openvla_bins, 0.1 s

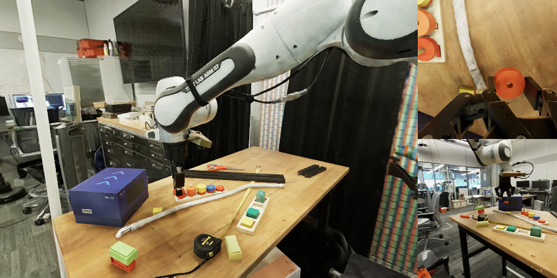R -99 163 662, 4 96 28, 29 25 -92, 36. Camera 432, -3 -97 -25

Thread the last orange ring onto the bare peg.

138 124 145 127 127 127 2
